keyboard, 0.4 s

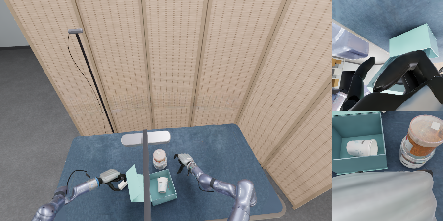R 48 1111 566, -68 72 -11, -16 -1 99, 99, tips -17 70 141, -22 153 145, -31 82 98, -43 82 79, -60 84 69. L -295 1068 418, 68 66 -31, 42 0 91, 48, tips 1 83 131, 14 121 155, 20 80 97, 33 81 78, 48 86 68. Camera 1221, -2 71 71, 100 2 0

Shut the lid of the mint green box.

R> a2 f7 w15 k1 e1 j1 z4 L> d35 r32 w10 x3
